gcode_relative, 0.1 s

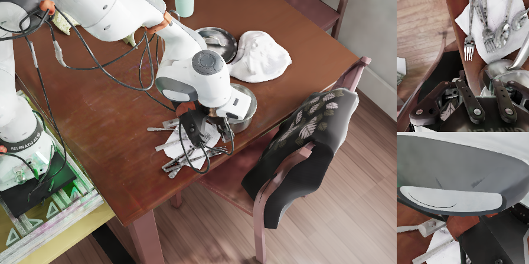R 452 -368 107, 15 -4 -99, 29 96 0, 41. Camera -43 -864 1218, 34 41 -85, 77 -63 0

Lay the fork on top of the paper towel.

M2
